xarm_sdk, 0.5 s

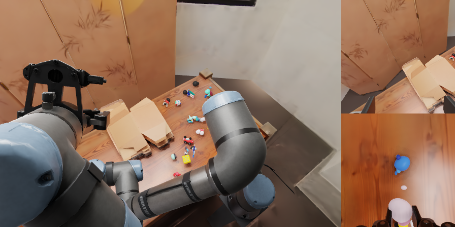R 305 258 92, -9 17 -98, 100 1 -8, 29. L 351 152 664, 72 -14 -68, -42 -86 -28, 87. Camera 19 110 1033, 48 -30 -83, -53 -85 0
right.set_servo_cartesian([305.5, 257.8, 91.7, -175.1, -10.0, 90.0])
right.set_gripper_position(282)
left.set_servo_cartesian([350.5, 151.8, 664.2, -157.9, -42.9, -41.4])
left.set_gripper_position(849)

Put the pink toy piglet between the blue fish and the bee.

right.set_servo_cartesian([303.0, 259.3, 84.3, -175.1, -10.1, 90.3])
right.set_gripper_position(0)
left.set_servo_cartesian([350.7, 151.9, 664.2, -157.9, -42.9, -41.5])
